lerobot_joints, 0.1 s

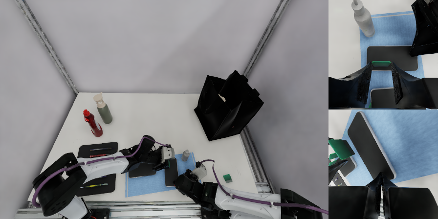R joints 65 63 18 -13 26 98, 144 -98 25, 60 25 -76, -45 -68 -58, 0. L joints -48 98 48 11 31 24, 222 -57 68, 6 -85 -53, -100 -5 -2, 37. Camera -49 -19 842, 62 -3 -79, -2 -100 2
{"right_j1.pos": 65.1, "right_j2.pos": 62.9, "right_j3.pos": 17.9, "right_j4.pos": -12.8, "right_j5.pos": 26.0, "right_j6.pos": 97.7, "right_grip.pos": 0, "left_j1.pos": -48.4, "left_j2.pos": 98.4, "left_j3.pos": 48.1, "left_j4.pos": 11.3, "left_j5.pos": 31.1, "left_j6.pos": 24.3, "left_grip.pos": 43}

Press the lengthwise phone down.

{"right_j1.pos": 64.9, "right_j2.pos": 63.3, "right_j3.pos": 18.1, "right_j4.pos": -14.4, "right_j5.pos": 25.9, "right_j6.pos": 97.6, "right_grip.pos": 0, "left_j1.pos": -49.6, "left_j2.pos": 100.4, "left_j3.pos": 43.8, "left_j4.pos": 34.5, "left_j5.pos": 33.5, "left_j6.pos": 20.5, "left_grip.pos": 0}
